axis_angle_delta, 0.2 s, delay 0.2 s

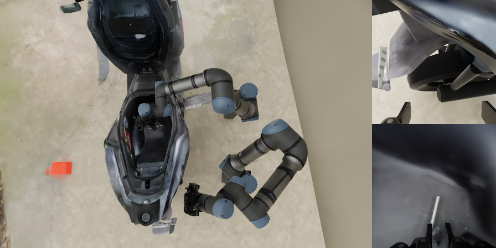R 651 -50 550, -2 14 -99, 55 -83 -13, 19. L 378 375 919, 48 2 -88, 3 -100 0, 87. Camera 391 208 2047, 1 -19 -98, -100 -7 0

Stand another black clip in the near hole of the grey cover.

right position: 0.0 0.0 0.1; gripper: 0.0
